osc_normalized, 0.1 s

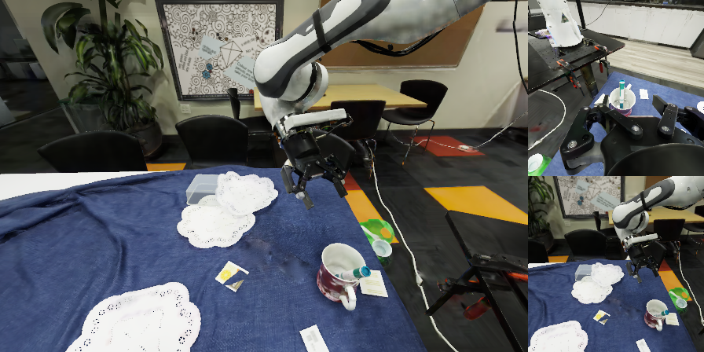R 514 -103 203, -58 62 -52, 73 69 1, 88. Camera 536 261 503, 27 -78 -56, -95 -32 -1

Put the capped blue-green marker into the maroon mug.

[-0.001, 0.003, 0.003, 0.000, 0.000, 0.000, -1.00]
